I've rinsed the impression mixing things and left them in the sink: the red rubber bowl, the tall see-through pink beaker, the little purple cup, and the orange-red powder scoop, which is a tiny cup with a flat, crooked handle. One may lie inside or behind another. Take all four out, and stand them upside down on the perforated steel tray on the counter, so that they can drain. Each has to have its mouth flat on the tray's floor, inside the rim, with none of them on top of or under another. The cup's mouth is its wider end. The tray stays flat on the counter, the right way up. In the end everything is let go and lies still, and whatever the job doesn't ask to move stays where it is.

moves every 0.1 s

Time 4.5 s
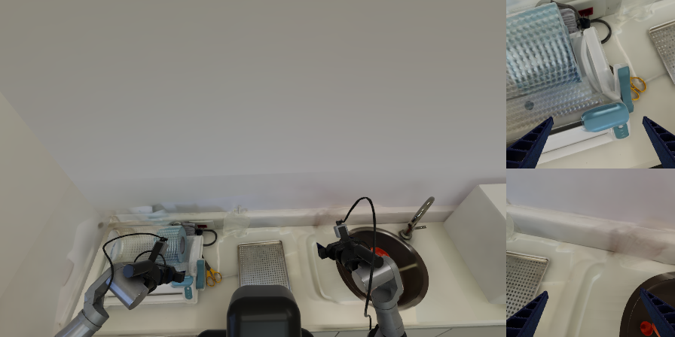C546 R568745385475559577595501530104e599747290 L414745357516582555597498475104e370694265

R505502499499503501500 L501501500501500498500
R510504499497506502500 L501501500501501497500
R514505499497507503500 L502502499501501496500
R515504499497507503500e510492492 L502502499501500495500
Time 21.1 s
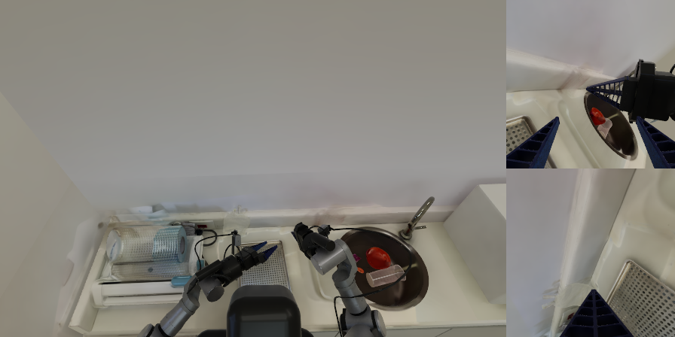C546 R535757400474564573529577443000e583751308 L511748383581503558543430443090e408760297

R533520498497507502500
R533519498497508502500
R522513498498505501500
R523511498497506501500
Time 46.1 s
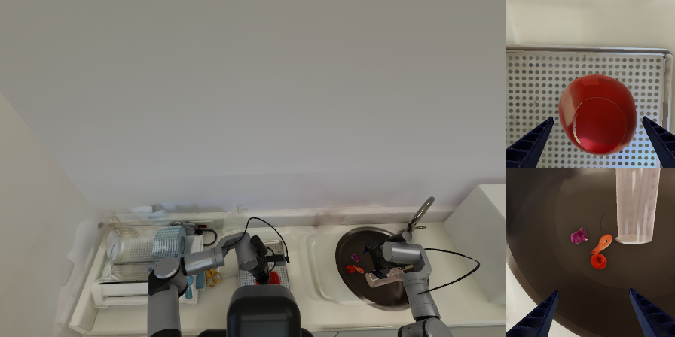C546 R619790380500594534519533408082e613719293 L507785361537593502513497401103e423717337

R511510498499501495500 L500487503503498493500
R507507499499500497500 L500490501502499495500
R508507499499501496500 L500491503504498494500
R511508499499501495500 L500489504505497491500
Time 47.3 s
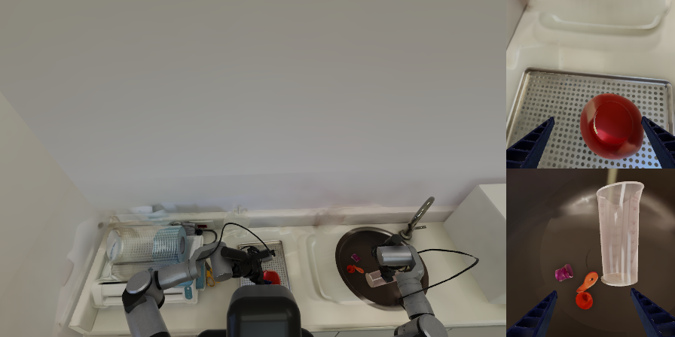C546 R632798379521593530522526406084e611722295 L507773366565573521524507403100e403723327

R511510498498501495500 L498492504504497491500
R509509499499501497500 L498493503503498492500
R509509499499501496500 L498493505504498492495
R510510498499501495500 L498493506505497492495
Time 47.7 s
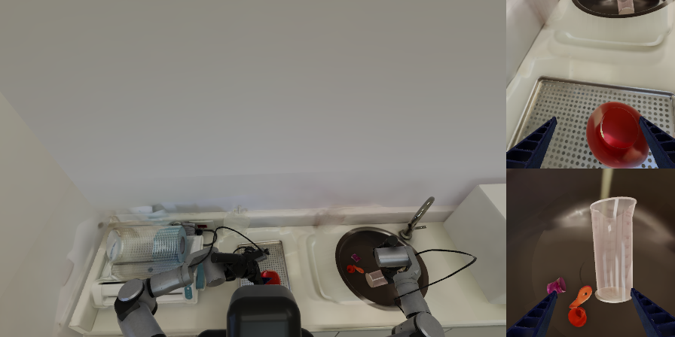C546 R637802379528592529523523405084e610724296 L506770368572563528529509405095e397726322

R510510498499501496500 L497493505504497492500
R510509498499501496500 L498494504503498492500
R509508499499501496500 L498494505504498492500
R509509498499501497500 L498494504504498493500
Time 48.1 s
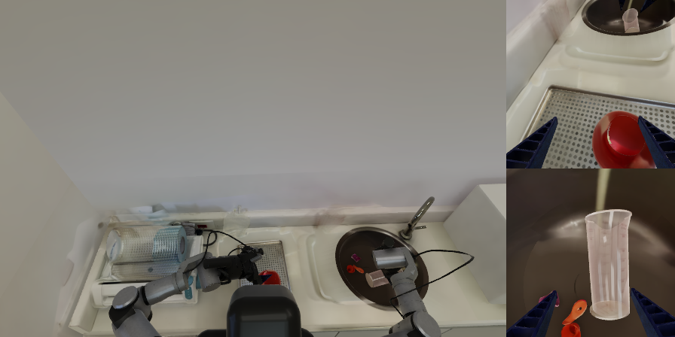C546 R641805378534590527523520405084e609725297 L506767370578552533533511406094e394729317

R509509498499501497500 L498494504504498493500
R508508498499501496500 L499494504504498493500
R506507499499501497500 L499496503502498495500
R505507498499501498500 L500496502502498496495
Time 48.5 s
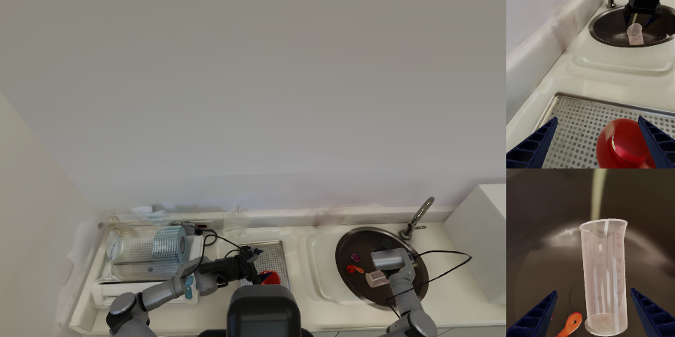C546 R645808378539589526523518404084e608727299 L506765372581544538537512408093e392732313

R506506498499500498500 L500495502503499495495
R505506498499500498500 L501496500502499495500
R505505499499501498500 L500497501502499496500e500510492
R504505499 L501496500502499496500
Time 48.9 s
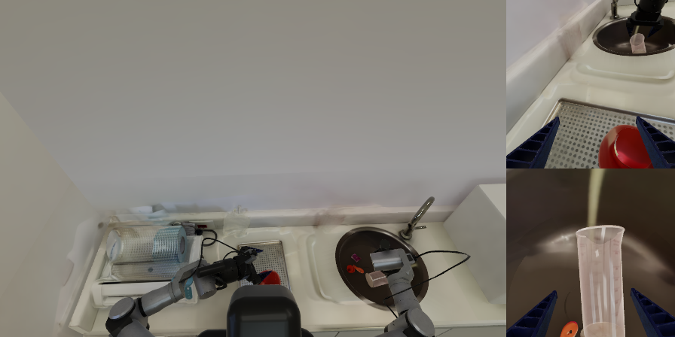C546 R647809377542588525523516404084e607728299 L506764372583537540539513409089e391735310

R504505499500500499500 L501496501501499497500
R503505498500500498500 L501496501501499497500
R503505497 L501497501501499497500
R502505498499500499500 L500498500501499497500
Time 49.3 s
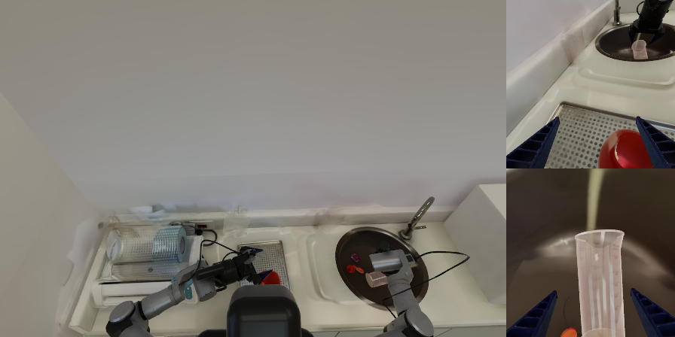C546 R648810377544586525523516404084e607728300 L506763372584533542541512409089e391737308

R503505498 L501497501502499497500
R501504499 L501498500
R501503499499501499500 L501498500
R502503499 L500497501501500498500
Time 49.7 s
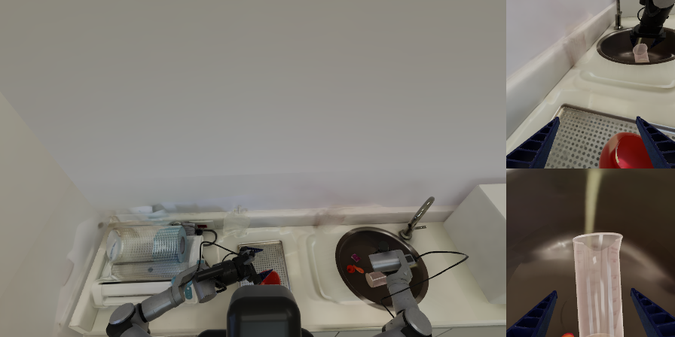C546 R649811377545586524523515404084e606729300 L506762372585530543541512410089e391739307

R502504498499500499500 L501497501501500497500
R503504498 L500499501501499498500
R502504499500500499500 L500499500501499498500
R503504499 L501497500501499498500
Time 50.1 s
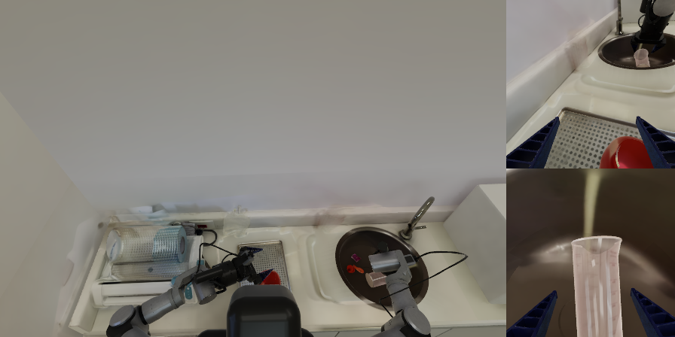C546 R651812377547585524523515404084e606729301 L506761373585527545543512410089e391740305

R502505498499501499500 L501497500501499498500
R502504497
R500502499
R500502498
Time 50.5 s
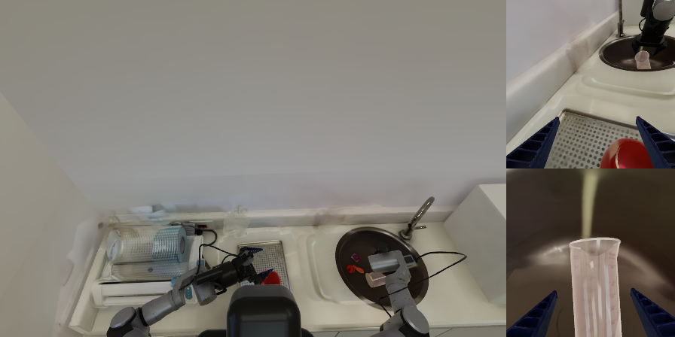C546 R651813377548585523522514403084e605730302 L507761373585526545544512411089e391741304

R499502498
R499502498
R500502498
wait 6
R500511501
R500522503501499500500
R499525504
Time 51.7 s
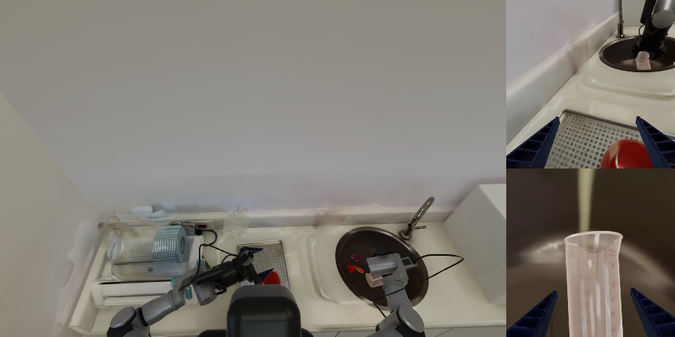C546 R651819377547585524523514404084e603733303 L507761373585525545544512411089e391741304

R500523503
R500518503501500500500
R500515503
R501509503
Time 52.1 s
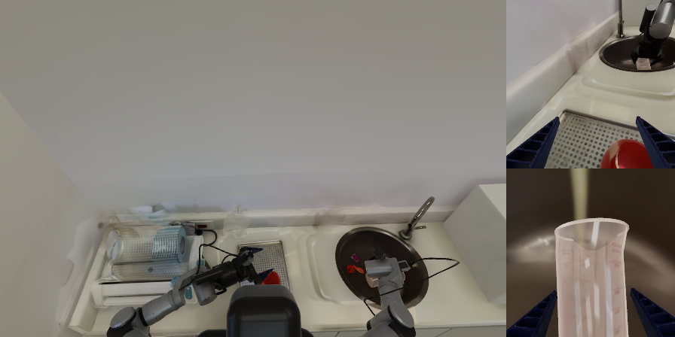C546 R651827377547585524523514404084e599737306 L507761373585525545544512411089e391741304

R500505503
R500501503501500500494
R499500502501500500494
R500499502501500500487
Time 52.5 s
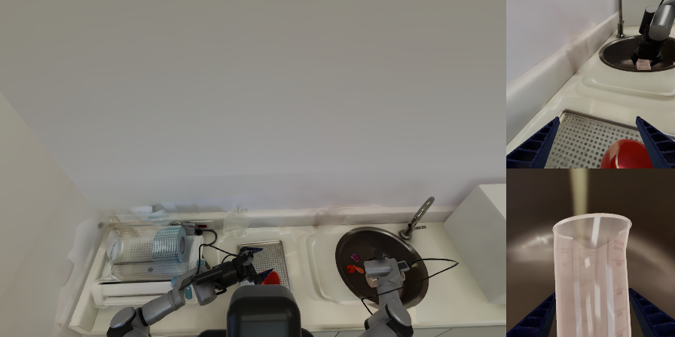C546 R651828378547585524523515404076e597737307 L507761373585525545544512411089e391741304

R500499502501500500487
R500499502501500500487
R500499501501500500487
R500499501500500500487
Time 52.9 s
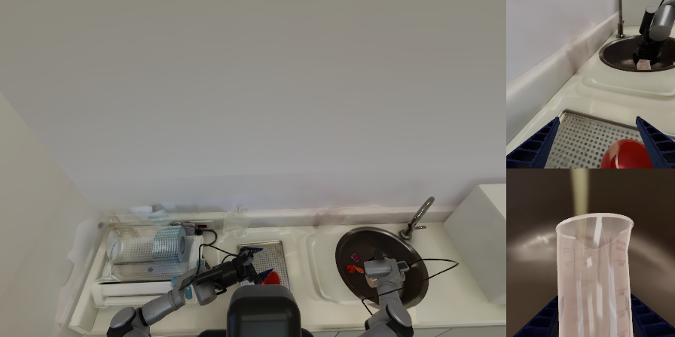C546 R651828378547585525523515404064e598737307 L507761373585525545544512411089e391741304

R501499501500500500487
R500499501500500500487
R499500500500500500494
R500500500500500500494
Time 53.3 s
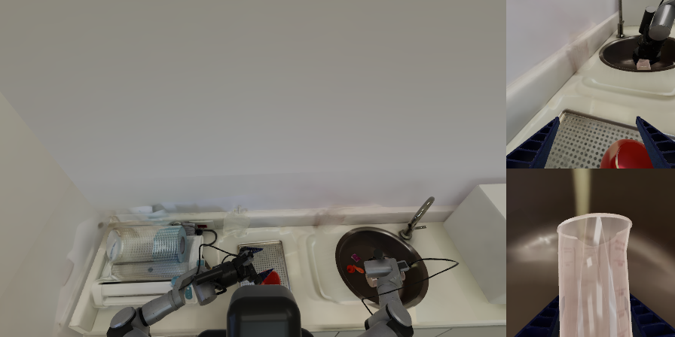C546 R651828378547585525523516404063e598737307 L507761373585525545544512411089e391741304

R500496500500500500494
R500493502501500500504
R501486505503499501500
R500482505503499501500
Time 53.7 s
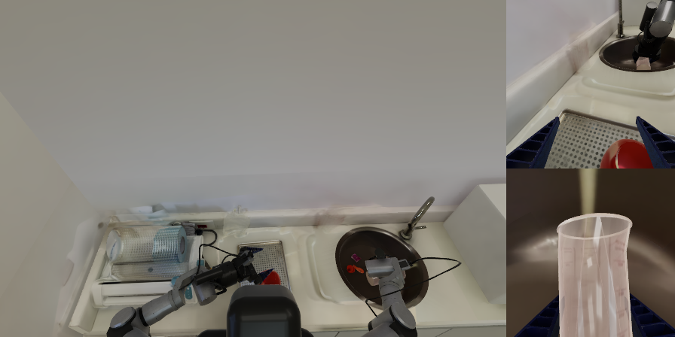C546 R651824379546584527523518404063e601735304 L507761373585525545544512411089e391741304

R496464509505499502500
R489450514508498504500
R481446516509497503500
R471452514508497503500
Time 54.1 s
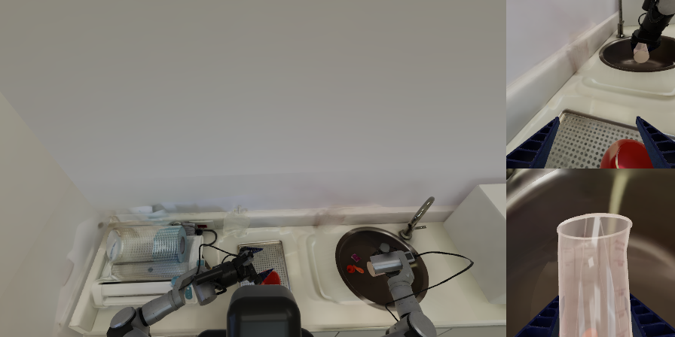C546 R646805384542583537524529407063e608728297 L507761373585525545544512411089e391741304

R459460512508497504500
R455464511509497504500
R457476507507496503500e503502487
R464484504506497502500e500507491
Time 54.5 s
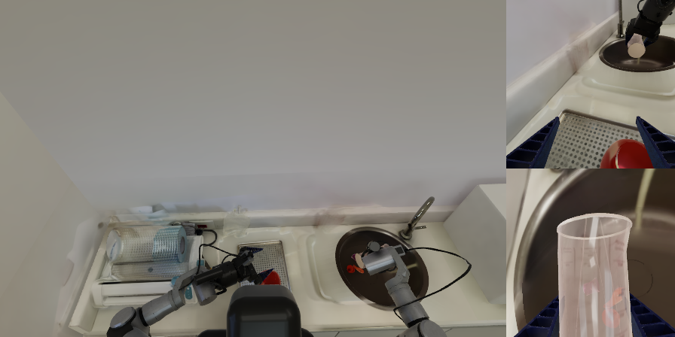C546 R629792389537580548526541412063e612725291 L507761373585525545544512411089e391741304

R464489503505499503500
R475492502503499501500
R475493502504498501500
R469494501505499502500
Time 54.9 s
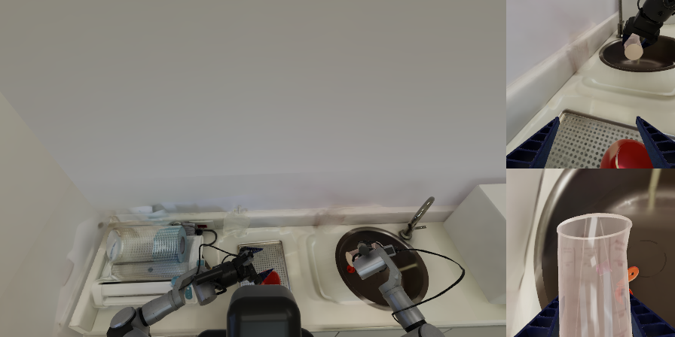C546 R617788390534578553525547415063e611727289 L507761373585525545544512411089e391741304

R463493502505498503500
R474495502503498502500
R475496501504499502500
R468495501505499502500
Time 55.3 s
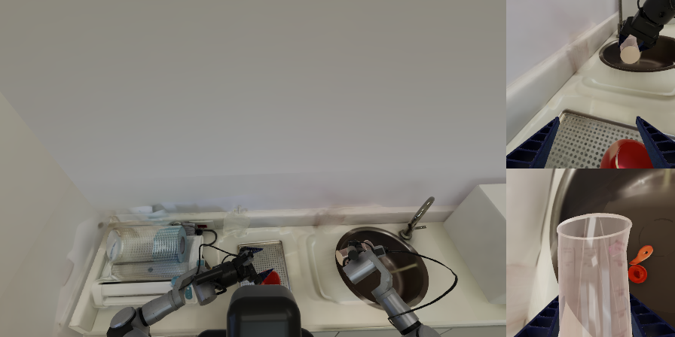C546 R605786391531575559525553419063e610730289 L507761373585525545544512411089e391741304

R462496500505498502500
R474497500503498502500e493514500
R473496501503498502500e492515501
R469494501505499502500
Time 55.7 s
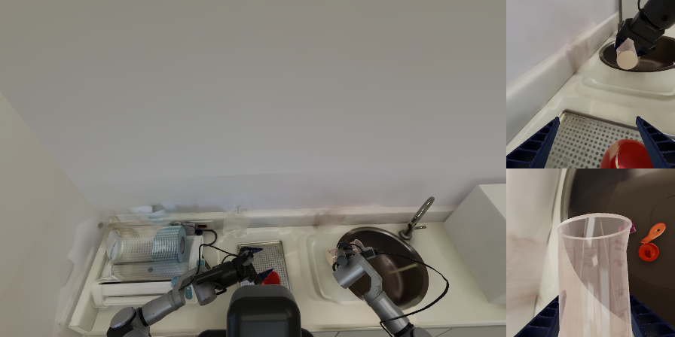C546 R593785391528572563525558423063e607735289 L507761373585525545544512411089e391741304

R461495501505498503500
R473497500504499502500
R473496500504499502500
R467495500504499502500
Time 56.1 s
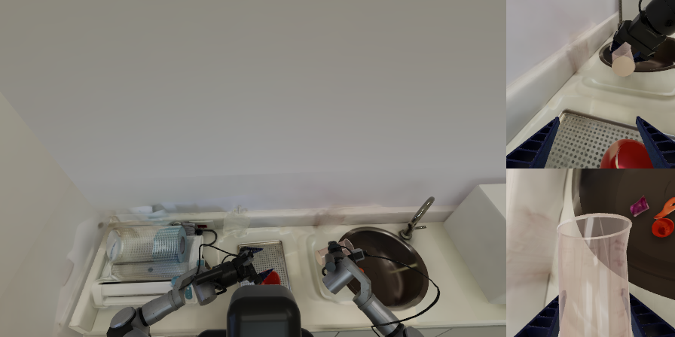C546 R581783391526569568524563427063e604740290 L507761373585525545544512411089e391741304

R461494500505498502500
R473495500504498502500
R473495500504498502500
R469492501505499502500e483517505
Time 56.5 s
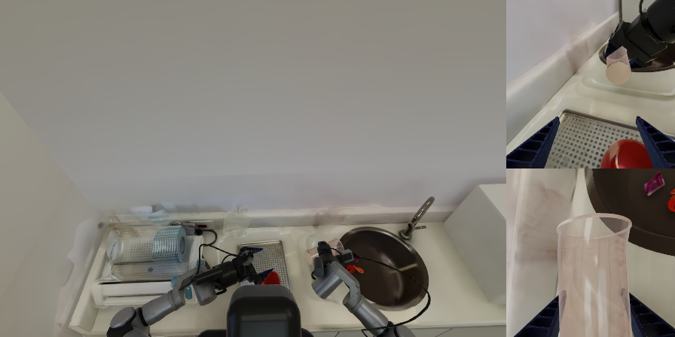C546 R569781392523565573524569431063e599745292 L507761373585525545544512411089e391741304

R461492500505498503500e480519506
R473493500504498502500
R474491500503498502500
R470488500505499502500
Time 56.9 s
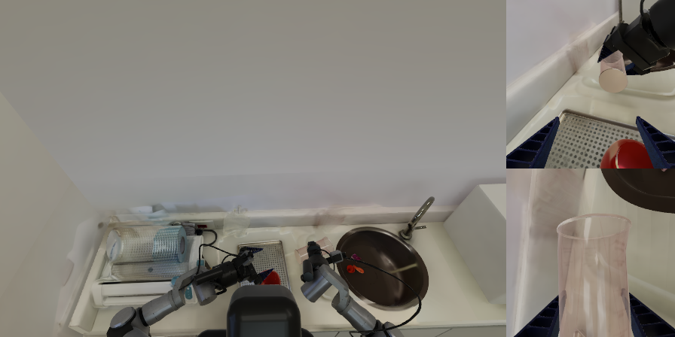C546 R557777392520561577523573436063e593751295 L507761373585525545544512411089e391741304

R463486501506498503500
R474492500503498502500
R468482501505498502500
R457472501508499503500
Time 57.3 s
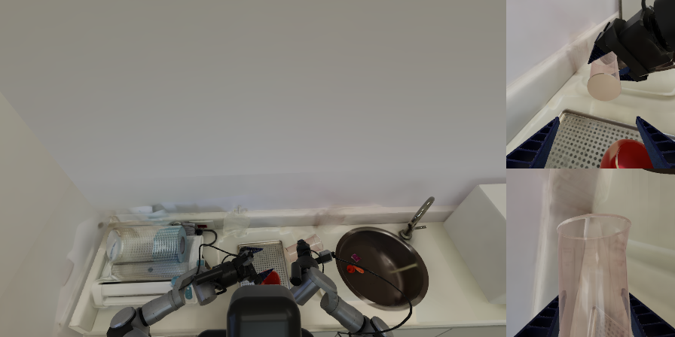C546 R544771392517555582522579442063e586754300 L507761373585525545544512411089e391741304

R458471501507497504500e471511515
R472477501505498503500e478507510
R488487501503500502500
R495496500
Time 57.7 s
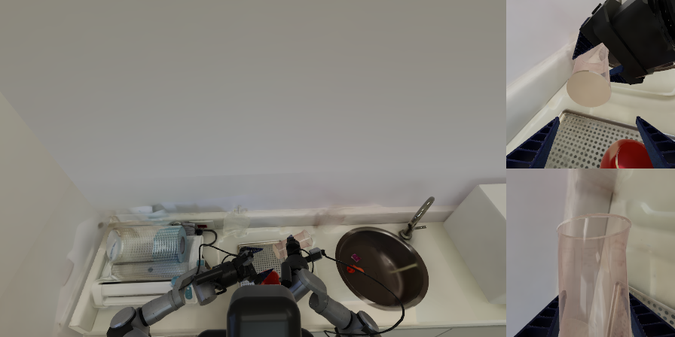C546 R534764393514550585521583448063e578757304 L507761373585525545544512411089e392741305

hold
hold
L504500505501500499500
L507501510
L505502508
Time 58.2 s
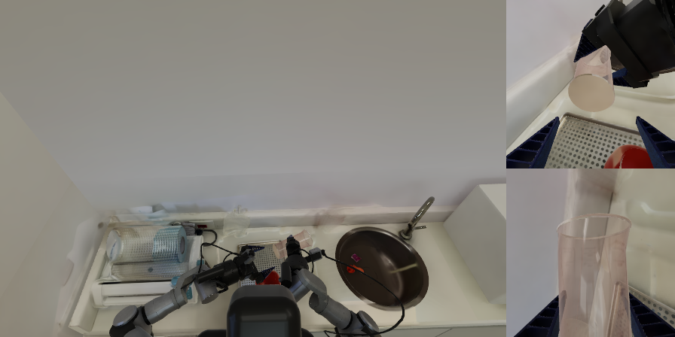C546 R534764393514550585520583448063e578757304 L508760375586524546544512411089e393742306

L506501507
L510501508
L511502510
L509502509
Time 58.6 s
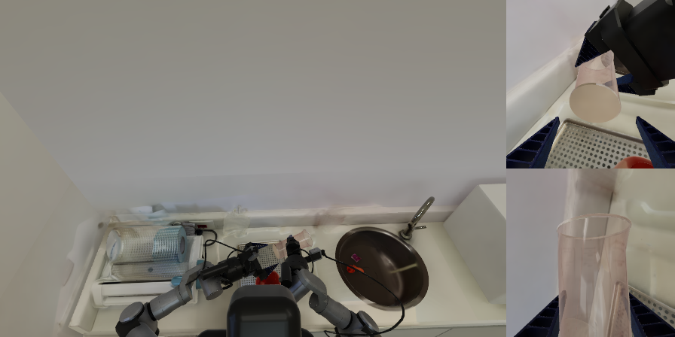C546 R534764393514550585520583448063e578757304 L512761378586524546544512411089e397743309

L509502507
L511502507
Re495504497 L513502507
Re495505497 L513501507
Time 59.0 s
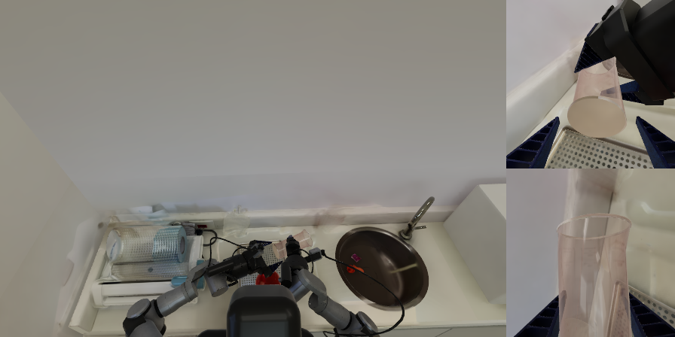C546 R534764393514551585521583448063e577757304 L517761381586524546544512411089e402745312

L512501507
L508501505
L508502505
L511502506
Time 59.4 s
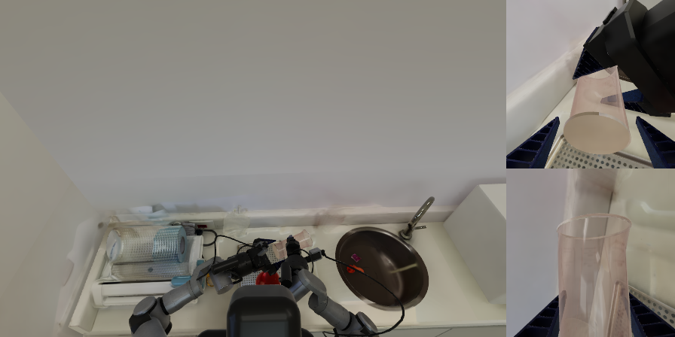C546 R534764393514550585520583448063e577757303 L521761383586524546544512411089e406746314

L509501505
L504501503500500500494
L500501501500500500494
L500501500500501500487
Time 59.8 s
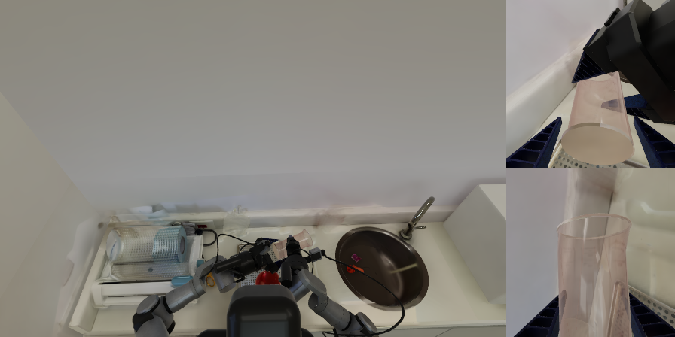C546 R534764393514550585520583448063e577758303 L523761383586523545544512411081e408746315

L500501500500501501487
L499501501500500501487
L499501501500499501487
L500500500500500500487
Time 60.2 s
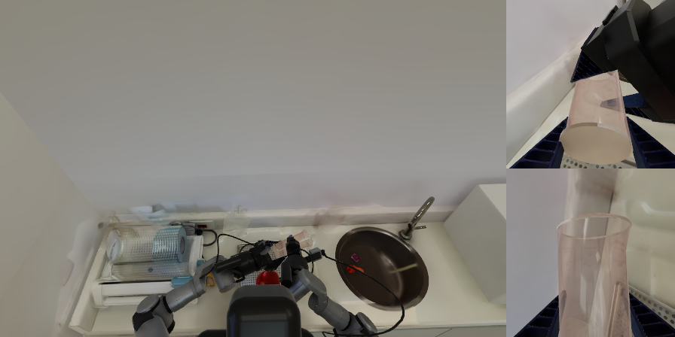C546 R534763393514550585520583448063e577758303 L523761383586524545543512411063e408746316

L500500500500500500487
L499500501500500500487
L500500501500500500494
L499500501500500500494
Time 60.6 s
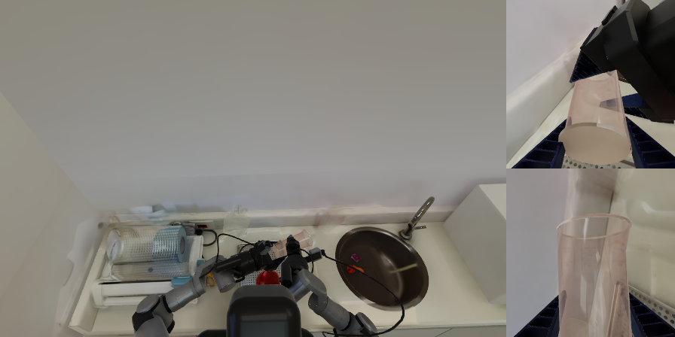C546 R534763393514550585520583448063e577758303 L523761383586524545543512411061e408746316

L500500501500500500494
L500500501500500500504
R500500500500500500537
R500500500500500500537
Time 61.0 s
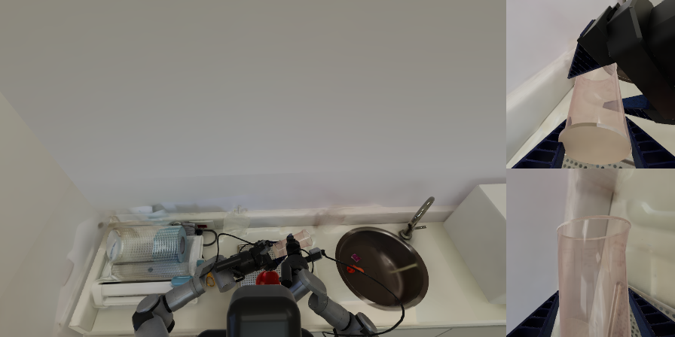C546 R534763393514550585520583448085e577758303 L523762384586524545543512411061e408746316

R500500500500500500524
R500500500500500500505
hold
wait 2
R499497497499499499500
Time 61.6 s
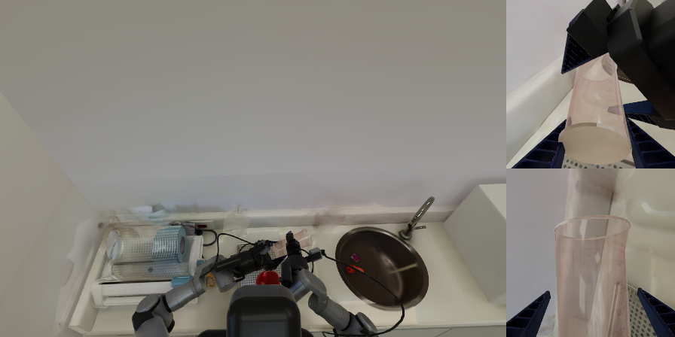C546 R534764392514551585521582447099e577758303 L523761384586524545543512411061e407745316

R497495494498499499500
R500490493498498499500e495501502 L496499501500501503500
R503489492498497499500e497501500 L493498502500502506500
R504491494 L494497502501502506500
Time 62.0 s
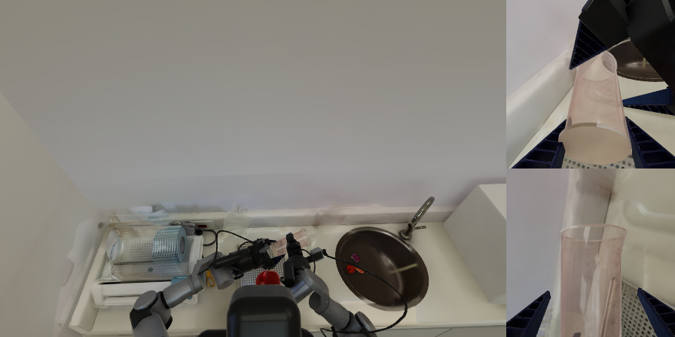C546 R534761389512553584524580445099e576758304 L521761384585528544541514410061e406741318

R507495496498499500500 L493497502500504508500
R510498497497499499500 L489498503499505510500
R513496498498499499500 L486495507501504511500
R508498498 L491499503500503508500
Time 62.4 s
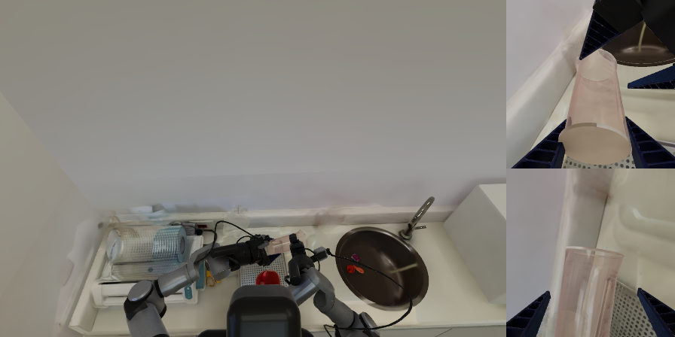C546 R538760388510557582525578443099e578756304 L517759385584539538533519408061e403730324

R510499499499500499500 L491498503500503508500
R511500499498499499500 L487499503500504511500
R513499500498499499500 L486495505500505511500
R509499500 L491497504500503507500e502491505
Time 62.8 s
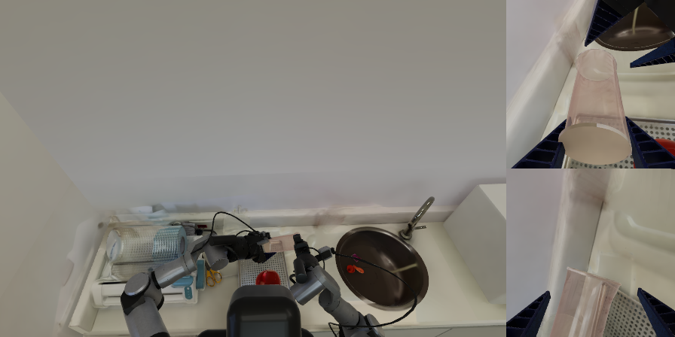C546 R542760387510559580527576441099e581755303 L513758386580550533524523406061e403722327

R509500501499499499500 L490498504500502508500e502493504
R510501501498498499500 L488498502500504510500
R513501501499499499500e517491496 L486494504501505510500
R510501501e516491497 L489496504500502507500
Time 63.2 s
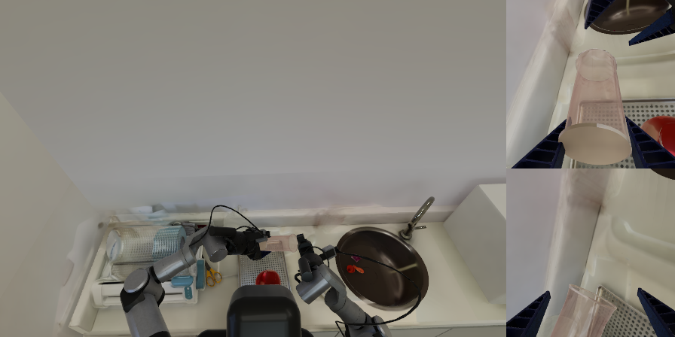C546 R545761387509560579529574440099e586753301 L508757387574561528515526405061e404718329

R510501501499499499500 L490497503500502507500
R510502501498498500500 L487498501500504510500
R513502501498499499500 L485497502500504511500
R510502501 L490497501499503507500
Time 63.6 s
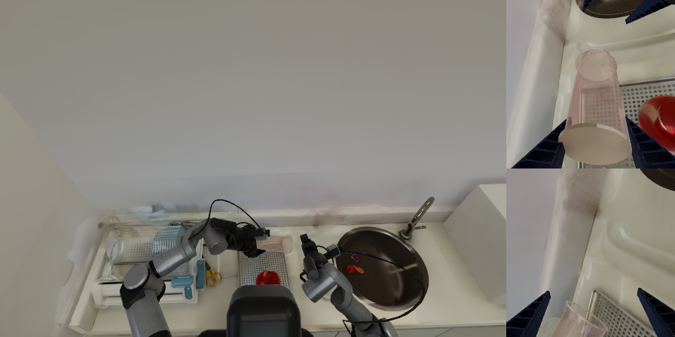C546 R549762387508562578531573439099e590751300 L503756387567570525506528404061e406712331

R509502502498499499500e513489499 L489498501499503508500
R511503501497499499500e516486498 L486499500500504510500
R514501503498499499500 L487497499500504510500
R509501502 L490499499500503508500
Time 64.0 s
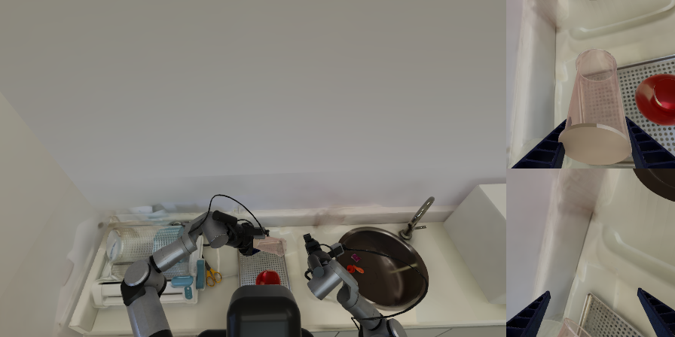C546 R553763387506565576533570437099e595747299 L498755387559578521497528404061e408707333

R510502502499500499500 L490498499500503508500
R511503501498499499500 L487500497499504510500
R513503502498499499500e513489495 L487499497499505511500
R510502502e512489497 L491499498500503507500
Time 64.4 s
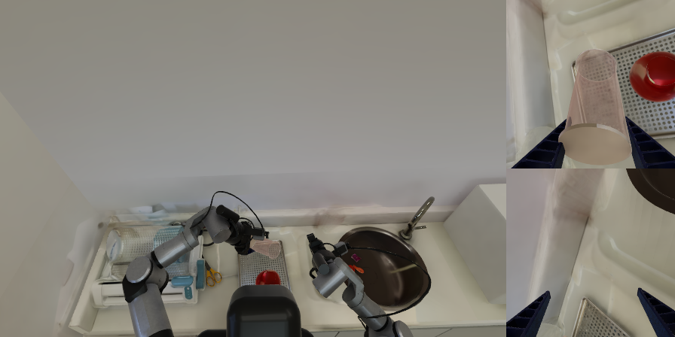C546 R557764387506567574535568436099e598744297 L493754386549585518488527404061e410703334

R510503502499499499500 L491499497500503507500
R510505501498499499500 L486501495499504510500
R513504502498499499500 L486500496500505511500
R509502501 L491500497500503508500
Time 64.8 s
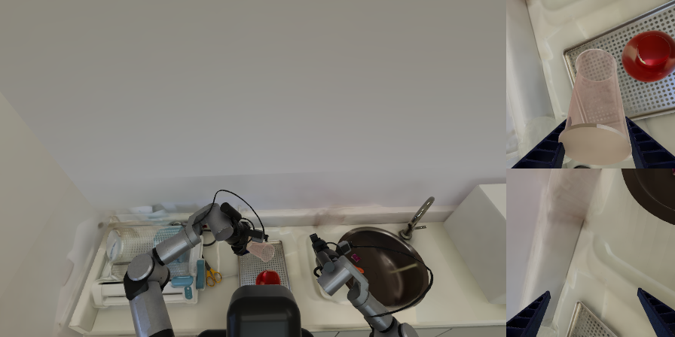C546 R560766387505569572537566435099e601742295 L488754384539591515479525406061e412700335

R511502502498500499500 L492501496500503508500
R511504502497499499500 L488502494500504510500
R512503503 L487502493500505511500
R509502502499499499500 L491501495500503508500e506500502
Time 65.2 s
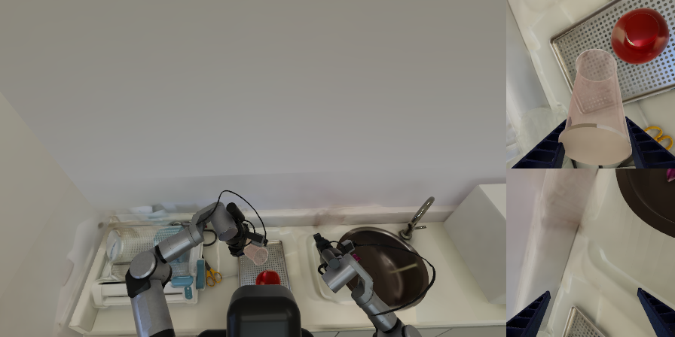C546 R564767388504571570539563433099e602741294 L483754382527595514470522407061e415697335

R509503501 L492502494499503507500e506501502
R511503502498499499500 L490503492499504509500
R513505502497499499500 L489503491500505511500
R510502503 L492502493500504508500
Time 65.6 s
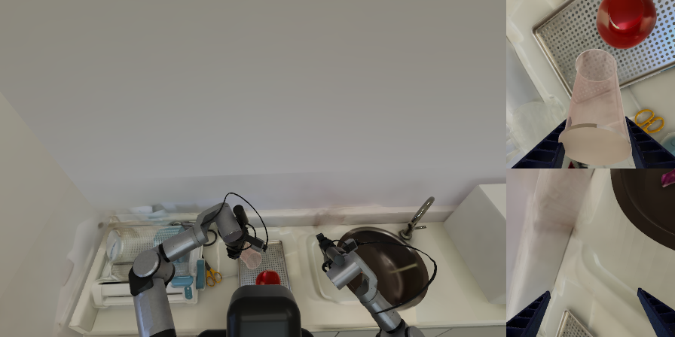C546 R567769388504573568541561432099e604739293 L479755379515598512462517409061e417696336

R509503502499499500494 L492504494500503508500
R509504501498499499494 L491505493500504509500
R511503502498500499495 L492505492499504509500
R509503502 L492504493500504508500e506487500
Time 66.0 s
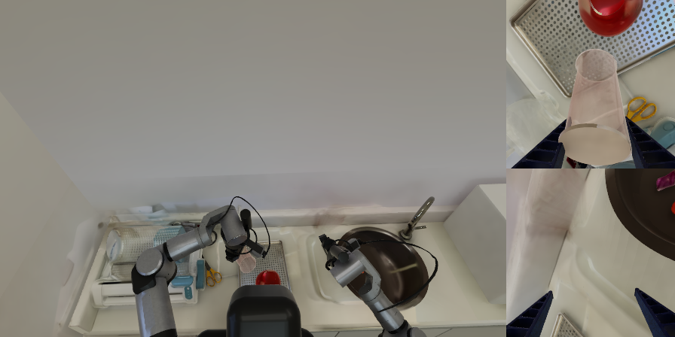C546 R571771388503575566543559431092e605738292 L476757376504599511456512411061e419694337

R507501502 L495502496500502505500e503486499
R506502501499499499500 L494502497500502505500
R506502501 L494504496500502506500
R507501502499500499500 L495505495500503506500
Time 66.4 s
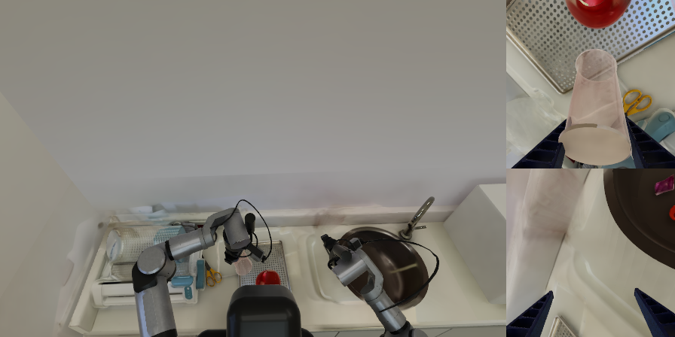C546 R573772388503576565544558431092e605737291 L474758375497599512452509413061e421691337

R506502501 L496504495500503506500
R506501502499499500500 L495503496500502505500e505489499
R505501502 L496503496500502504500e505487499
R506501502 L494502498500501505500
